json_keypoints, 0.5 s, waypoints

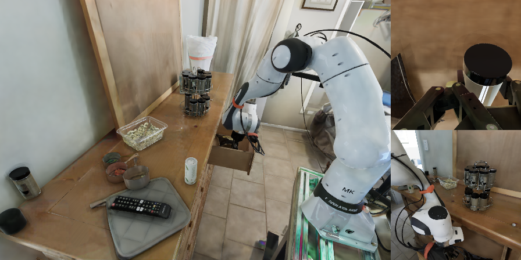R 440 -327 -214, 10 3 -99, -24 97 1, 44. Camera 238 597 515, 38 -76 -54, -88 -48 5
{"arm": {"points": [428.0, -331.1, -94.3, 447.1, -358.0, -214.0, 432.2, -296.2, -213.4]}}

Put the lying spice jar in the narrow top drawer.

{"arm": {"points": [441.7, -341.9, -97.6, 467.4, -377.4, -216.4, 448.5, -299.3, -216.6]}}
